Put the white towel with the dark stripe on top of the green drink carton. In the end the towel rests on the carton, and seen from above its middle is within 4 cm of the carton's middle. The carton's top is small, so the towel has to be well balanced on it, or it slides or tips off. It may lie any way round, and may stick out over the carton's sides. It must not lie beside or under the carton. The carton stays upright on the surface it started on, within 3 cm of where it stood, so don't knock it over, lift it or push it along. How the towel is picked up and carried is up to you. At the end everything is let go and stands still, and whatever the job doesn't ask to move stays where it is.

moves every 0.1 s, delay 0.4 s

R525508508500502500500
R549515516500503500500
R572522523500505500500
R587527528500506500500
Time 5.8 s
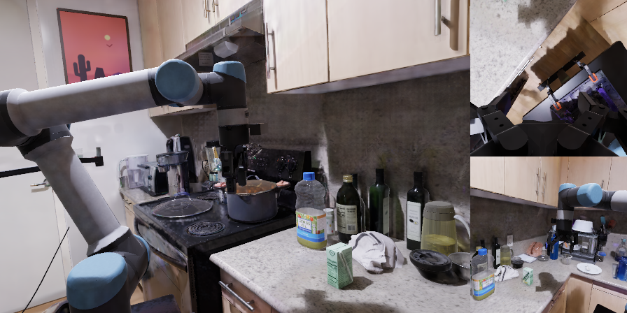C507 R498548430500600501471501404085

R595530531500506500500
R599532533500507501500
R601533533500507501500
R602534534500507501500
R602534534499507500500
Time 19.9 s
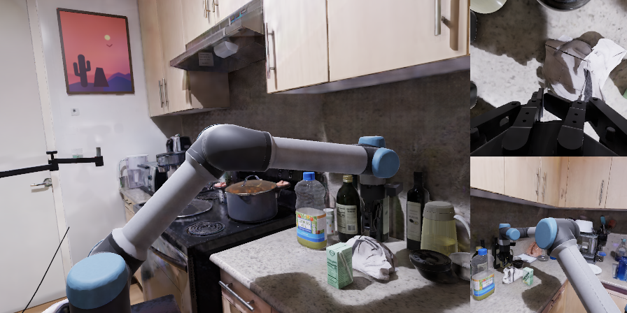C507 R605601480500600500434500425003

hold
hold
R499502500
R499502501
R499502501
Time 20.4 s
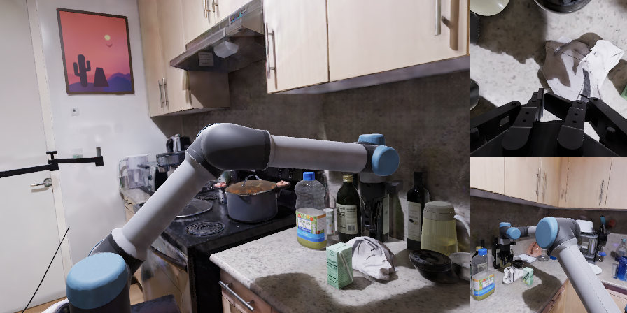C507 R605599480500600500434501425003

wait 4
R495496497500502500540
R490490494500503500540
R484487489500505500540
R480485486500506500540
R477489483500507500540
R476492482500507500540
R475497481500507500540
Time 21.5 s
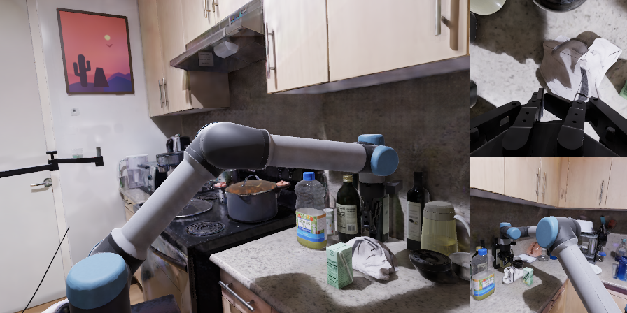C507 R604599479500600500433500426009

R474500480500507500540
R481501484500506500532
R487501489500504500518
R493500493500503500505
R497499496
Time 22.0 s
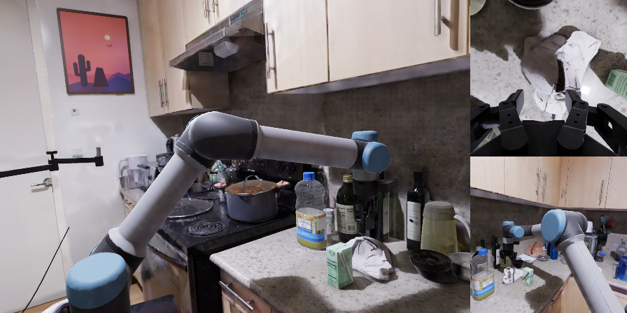C507 R598596475500600500429500430053

R499499497
R500498498
R501498498
R501499499
hold
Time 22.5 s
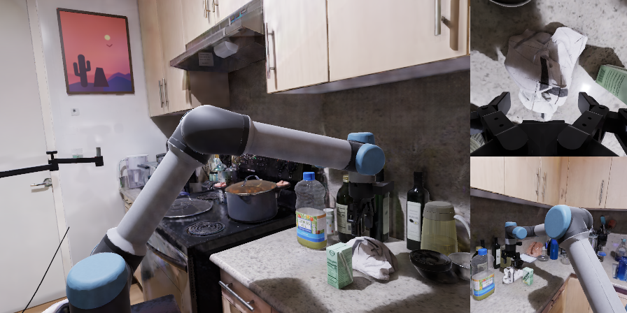C507 R593597472499600500426500433085

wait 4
R500501501
R500502501
R500503501
R500504502
R499505502
R499507502
R498508502
R498508502
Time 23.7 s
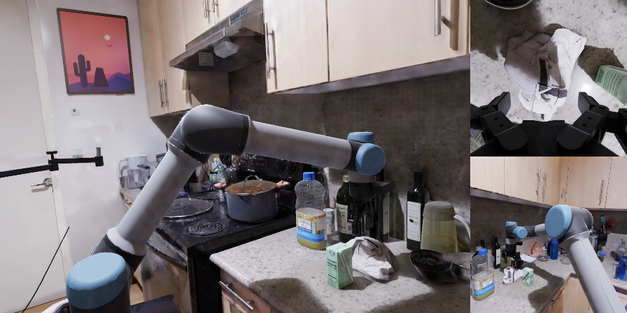C507 R593597471500600500425500434085

R498509502
R498509502
R498509502
R498509502
R498509502
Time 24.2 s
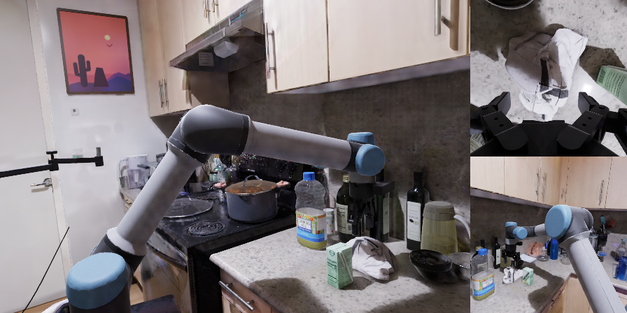C507 R593597472500600500425500434085

R498509502
R498509501
R498509501
R498509501
R498510501
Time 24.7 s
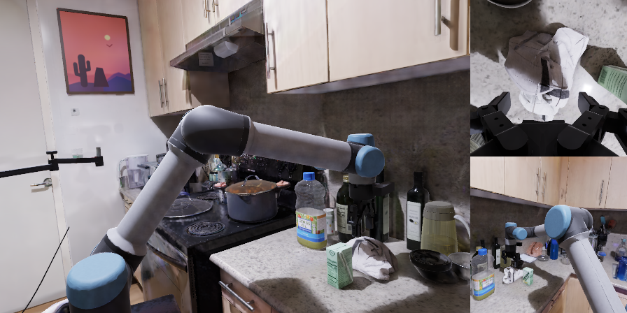C507 R593598472500600500425501434085

R498510501
R498510501
R498510501
R498510501
R498510501
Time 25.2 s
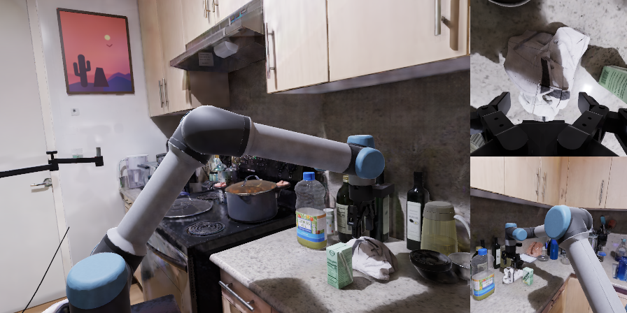C507 R593599472500600500425501434085

R497509501
R497509501
R497509501
R498509501
R498510501
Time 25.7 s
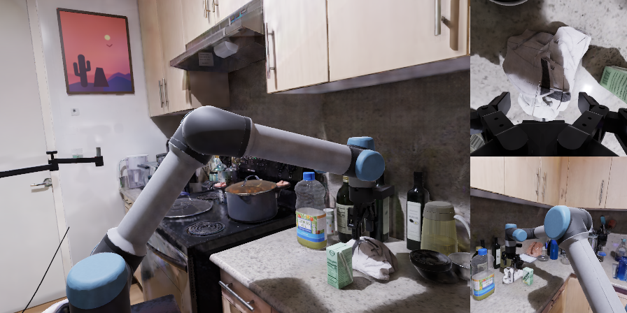C507 R594600472500600500425501434085

R498510501
R498510501
R498510501
R498510501
R498510501
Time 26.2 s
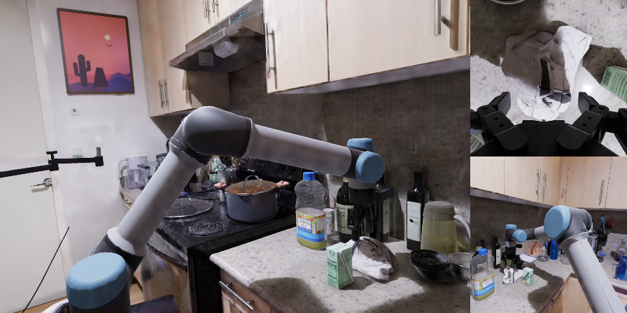C507 R593602472500600500425501434085

R498509501
R498509501
R498509501
R498509501
R497510501
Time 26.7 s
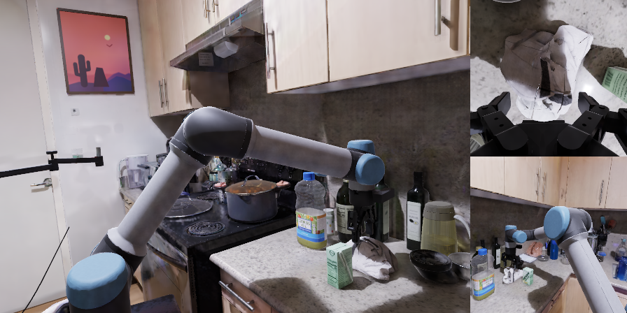C507 R593603472500600500425501434085

R497510501
R497510501
R498510501
R498510501
R498510501
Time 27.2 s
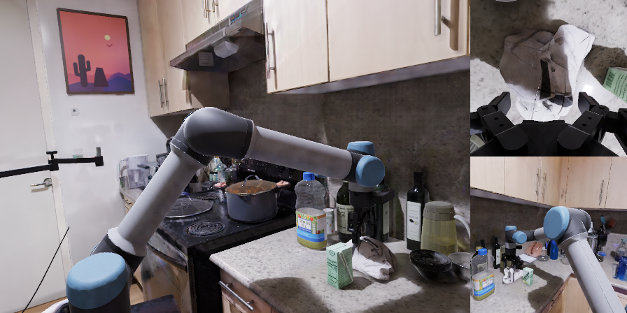C507 R593604472500600500425501434085

R498510501
R498509501
R498509501
R498509501
R497509501
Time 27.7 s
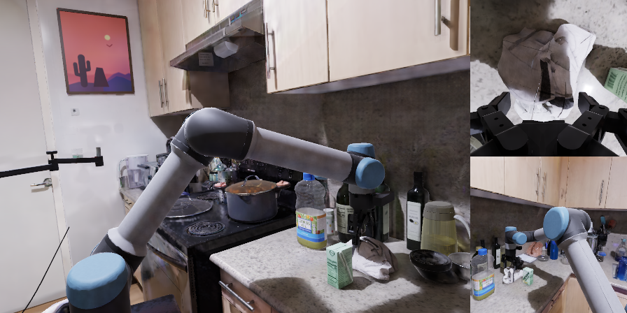C507 R593605472500600500425501434085

R497509501
R497508501
R498507501
R498506501
R498506501
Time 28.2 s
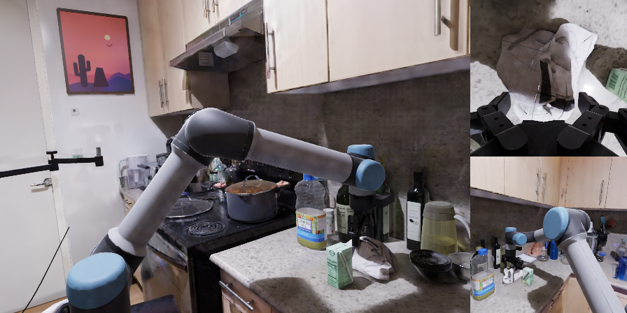C507 R594606472500600500425501434085

R498505501
R498504500
R499502500
hold
hold
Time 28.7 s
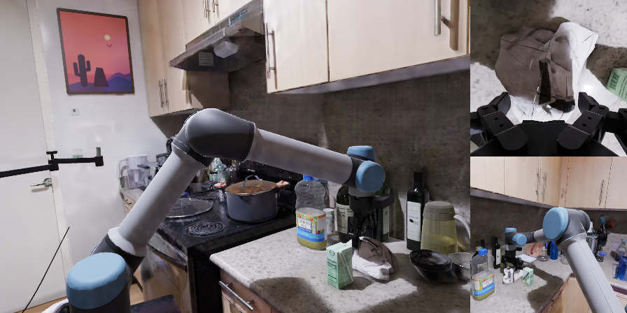C507 R593608472500600500425500434085

hold
hold
hold
hold
R500499500500499500483
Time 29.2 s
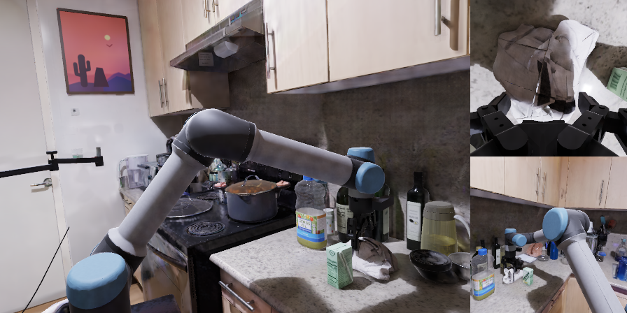C507 R593609472499600500425500434085

R500499500500499500483
R500499500500499500483
hold
R500499500500500500495
hold
hold
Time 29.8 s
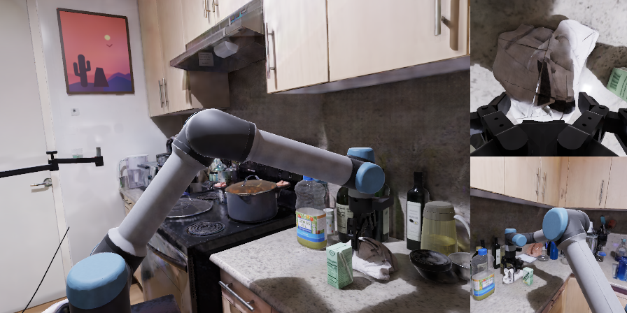C507 R593609472499600500425500433079

hold
hold
hold
hold
hold
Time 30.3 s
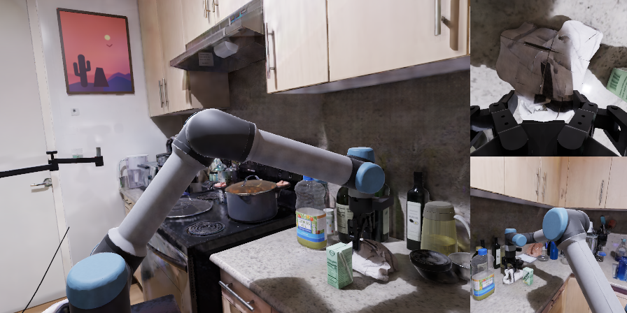C507 R593608472499600500426500433068

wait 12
R500500500500500499492
R500499500500500499492
R500499500500500500492
hold
hold
hold
hold
hold
hold
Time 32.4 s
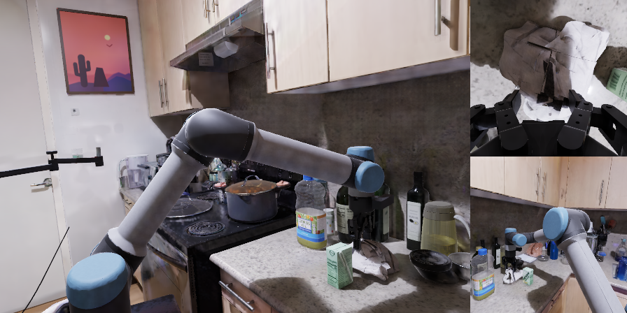C507 R593608472500600500426500433060

hold
hold
hold
hold
hold
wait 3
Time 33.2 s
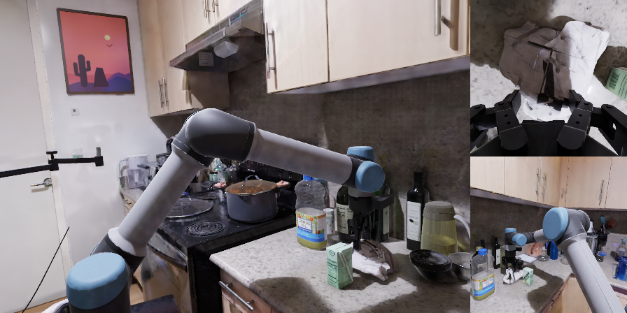C507 R593608472499600500426500433060

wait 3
R500500500
R500499500
R500497500
R500495500
R500493500
R500491500
R500489500
R501488500
R501489500
R501490500
R501492500
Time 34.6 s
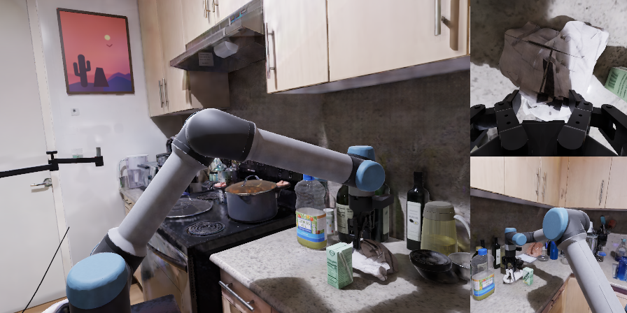C507 R593607472499600500426499433060

R501493500
R501493500
R501494500
R501495500
R501497500
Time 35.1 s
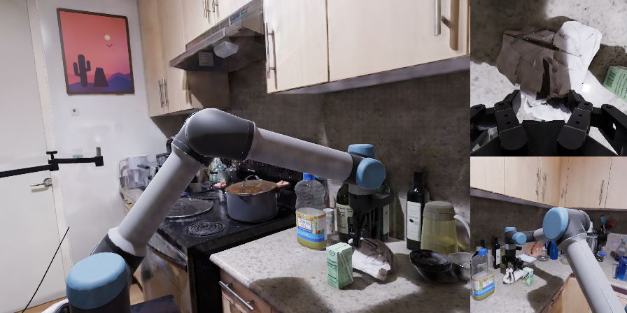C507 R593606472498600500426499433060

hold
hold
hold
hold
hold
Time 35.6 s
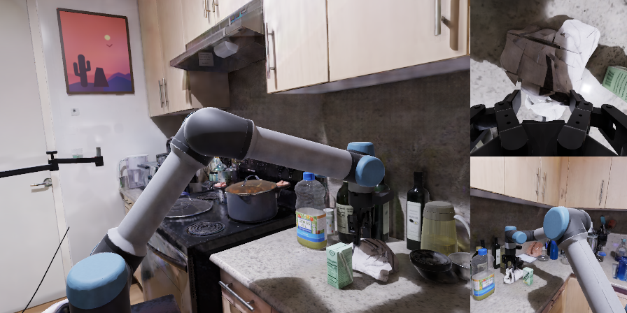C507 R593604472499600500426500433060

hold
hold
hold
hold
hold
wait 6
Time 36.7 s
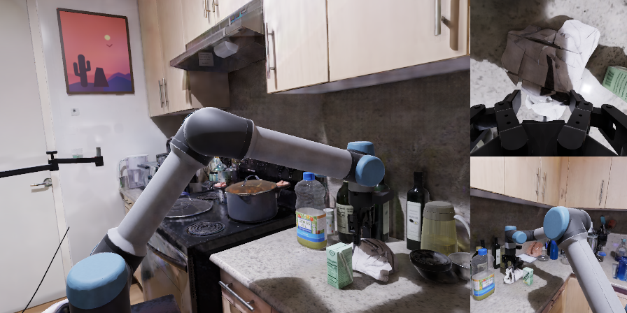C507 R593604472499600500426500433060

hold
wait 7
R500500500500500500525
R500500500500500500525
R500500500500500500525
R500500500500500500525
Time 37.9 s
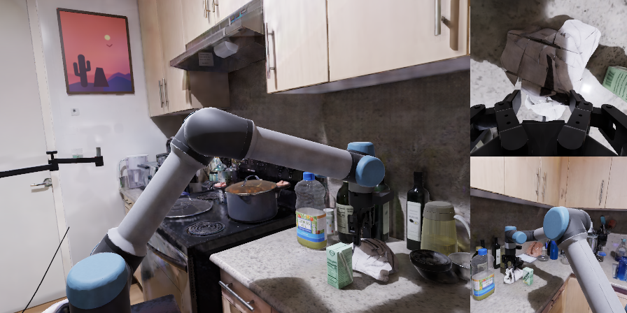C507 R593604472499600500426500433060

R500500500500500500512
hold
hold
hold
hold
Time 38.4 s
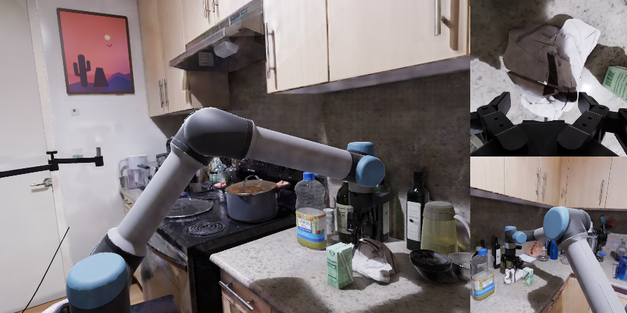C507 R593604472499600500426500433085

hold
hold
hold
hold
hold
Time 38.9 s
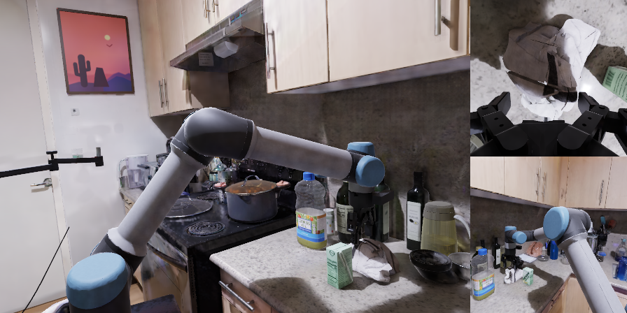C507 R593604472499600500426500433085

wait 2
R499500499
R499500498
R498500497
R498500496
R498500496
R498499496
R498498496
R498498497
R498498498
R498499498
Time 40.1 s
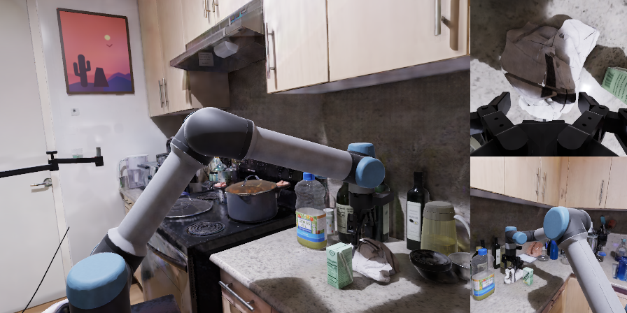C507 R593605471499600500426499433085

R499500499
R499500499
R499501499
R499501499
R499502499
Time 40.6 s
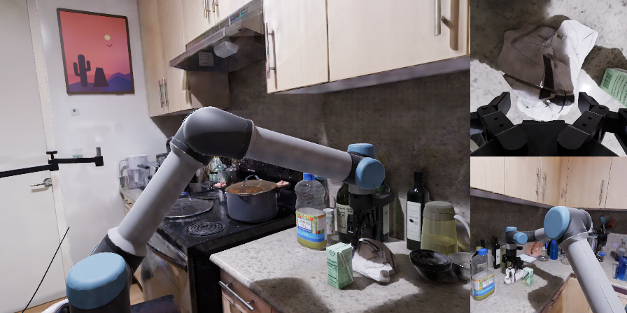C507 R592606471499600500426499433085

R499502499
R499502499
R499502499
R499503499
R499503499
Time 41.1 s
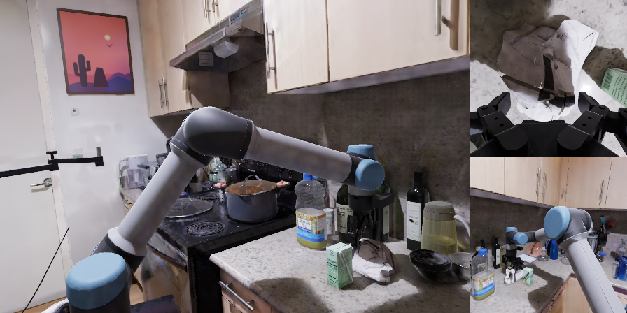C507 R592606471499600500426500433085

R499504499
R499505499
R499505499
R499505499
R499506500
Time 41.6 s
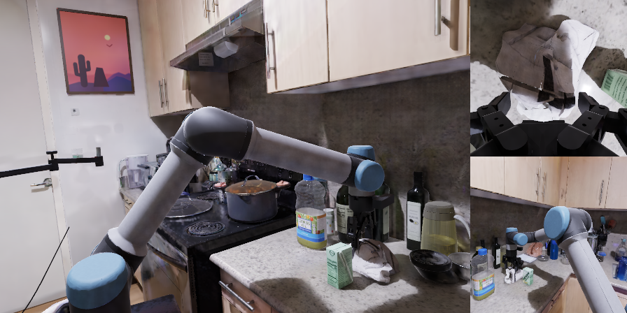C507 R592607470500600500426500433085

R499506500
R499506500
R498506500
R498505500
R498505499
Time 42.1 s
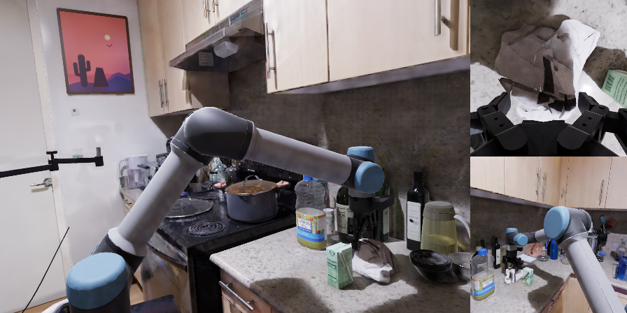C507 R592608470500600500426500433085

R498505499
R499505499
R499506499
R499506500
R499506500
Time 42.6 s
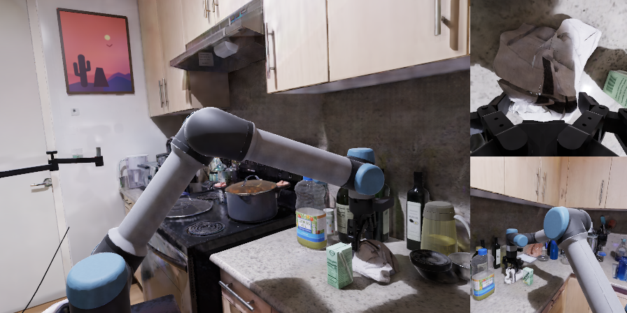C507 R592609470500600500426500433085

R498506500
R498506500
R498506499
R498506499
R498505499
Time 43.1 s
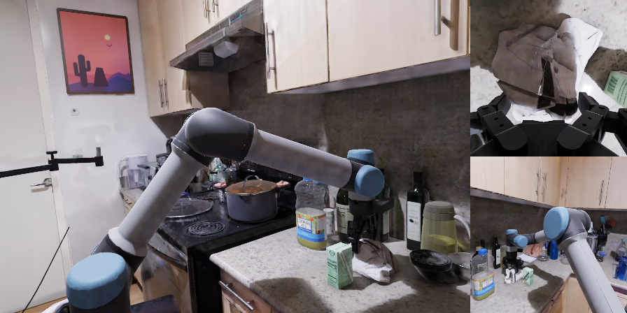C507 R592610470500600500426500433085

R498505500
R499505500
R499506500
R499506500
R498506500
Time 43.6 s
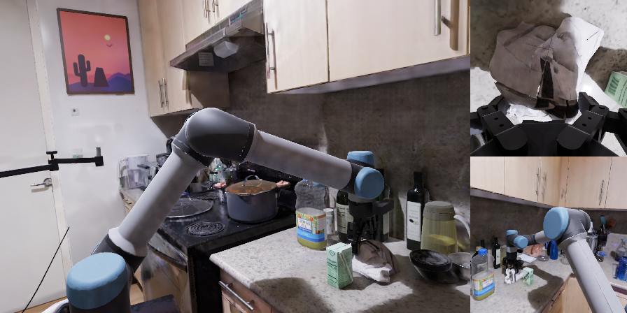C507 R592611470500600500426500433085

R498506500
R498506499
R498506499
R498507499
R498507500
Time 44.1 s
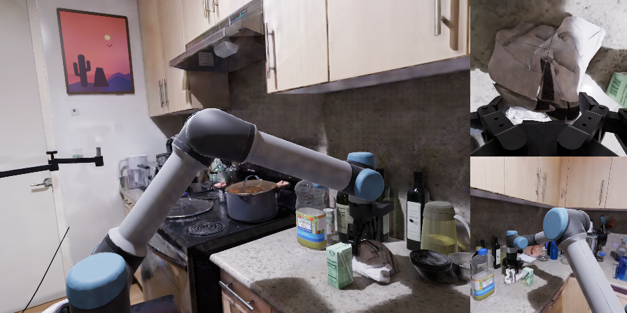C507 R592612470500600500426500433085

R498506500
R498505500
R498504500
R498504500
R498504500
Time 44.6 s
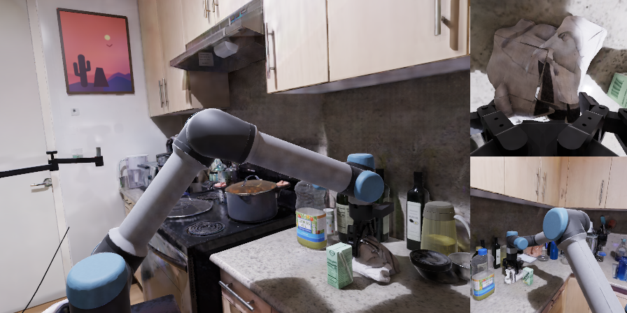C507 R592613470500600500426500433085

R500500500
R500500500
hold
hold
hold
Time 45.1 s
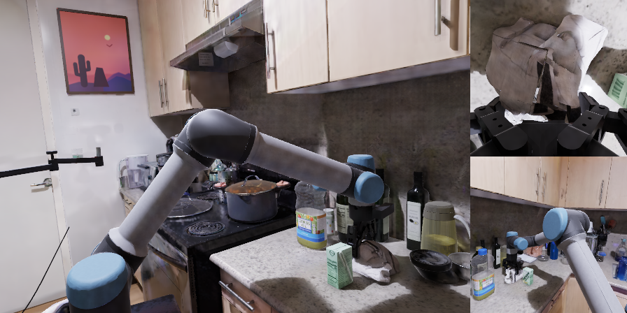C507 R592614470500600500426500433085

R500498500500500499473
R500497500500500499473
R500496500500500499473
R500495500
R499494500500500500483
R498493499500500500486
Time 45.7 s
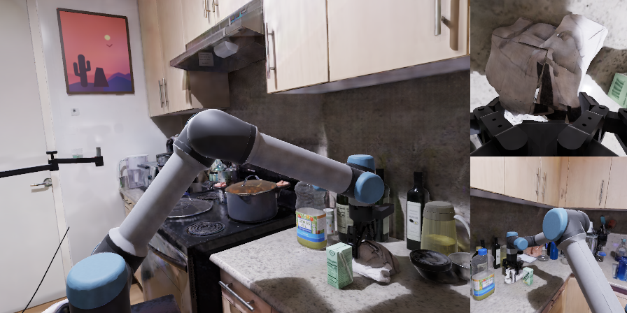C507 R592614470499600500426500433085

R498494499500500500486
R499495499500500500487
R499497499500500500489
R499498499500500500490
R499499499500500500491
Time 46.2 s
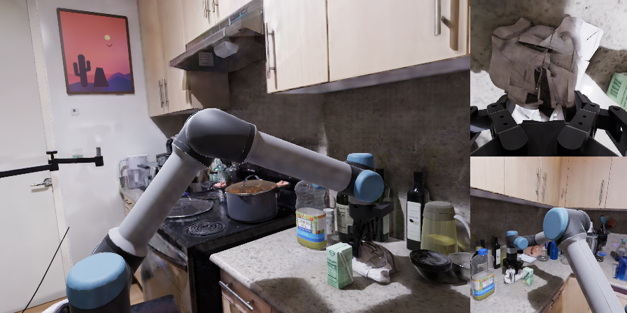C507 R592612470500600500426500433070

R499500499500500500492
R499500499500500500493
R499501499500500500493
hold
hold
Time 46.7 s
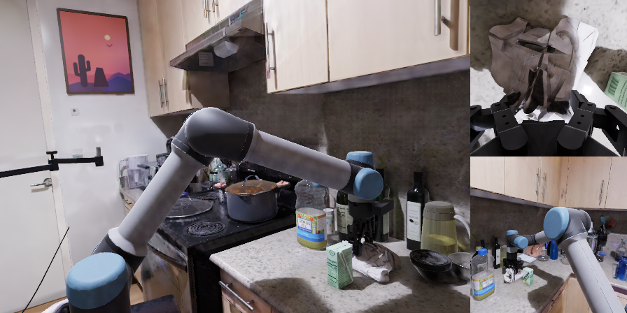C507 R592611470500600500426500433065

hold
hold
hold
hold
hold
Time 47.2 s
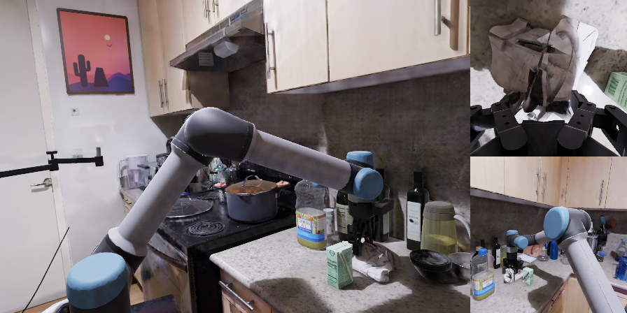C507 R592611470500600500426501433065

hold
hold
hold
hold
hold
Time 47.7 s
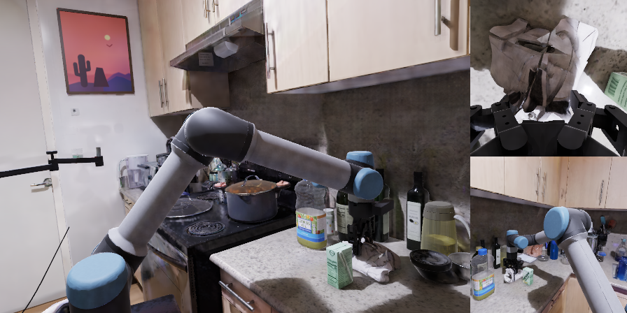C507 R592611470500600500426501433065

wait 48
R499499499
R499497499
R499495499
R499493499
R500490500
R500488500
R500486500
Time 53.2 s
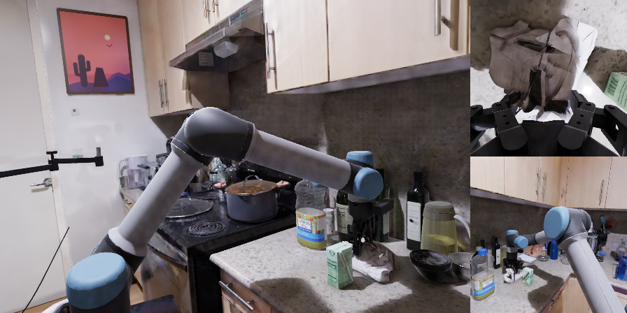C507 R592611470500600500426501433064

R500486500
R500489500
R500491500
R501493500
R501494500
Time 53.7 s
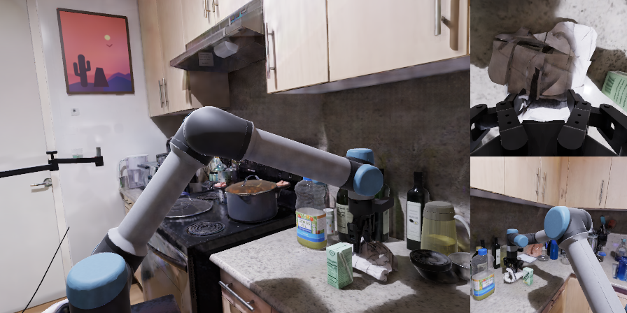C507 R592609470500600500426500433058

R501494500
R501494500
R501494500
R501495500
R501497500
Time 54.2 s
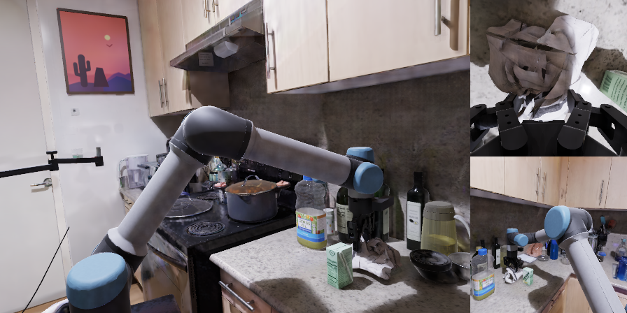C507 R591608469500600500426500433058

hold
hold
hold
hold
hold
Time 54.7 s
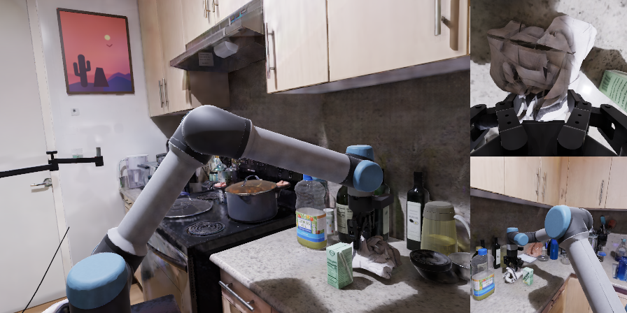C507 R592606469500600500426500433058

hold
R500498500
R500496500
R500492500
R499489500
R499487500
R499486500
R500486500
R500486500
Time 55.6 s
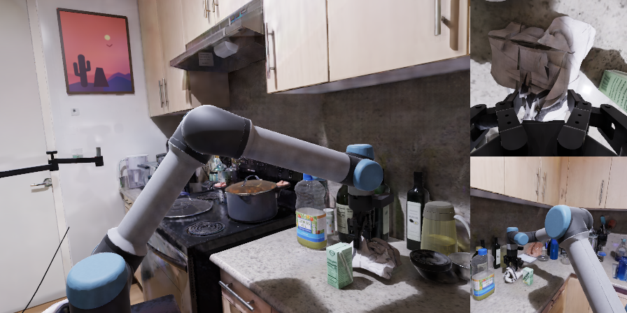C507 R592606469500600500426500433058

R500489500
R500492500
R500495500
R500497500
hold
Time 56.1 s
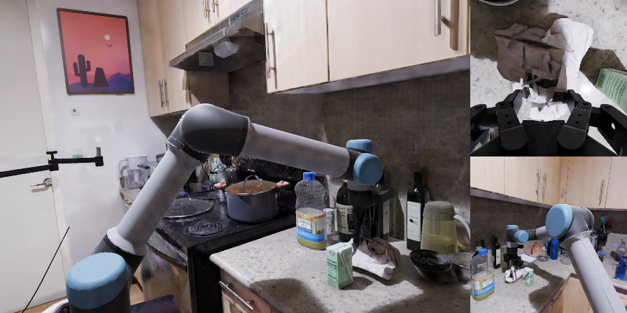C507 R592602469500600500426500433058

hold
hold
hold
hold
hold
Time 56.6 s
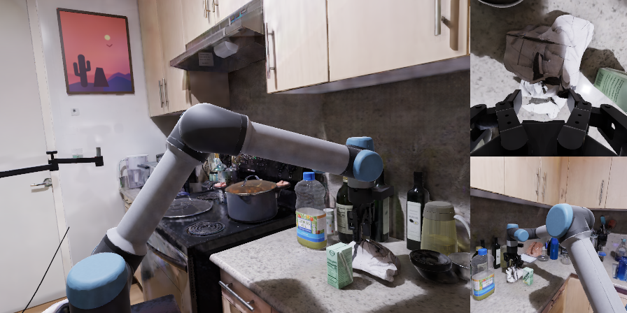C507 R592600469500600500426500433058

hold
hold
hold
hold
hold
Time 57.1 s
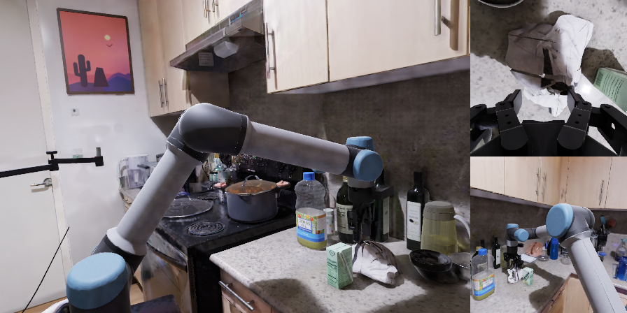C507 R592600469500600500426500433058

hold
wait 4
R499501500500500500527
R499501500500500500527
R499501500500500500527
R500500500500500500527
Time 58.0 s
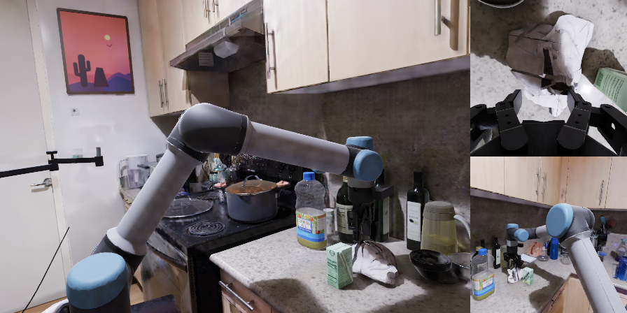C507 R592600469500600500426501433058

R500499500500500500514
hold
hold
hold
hold
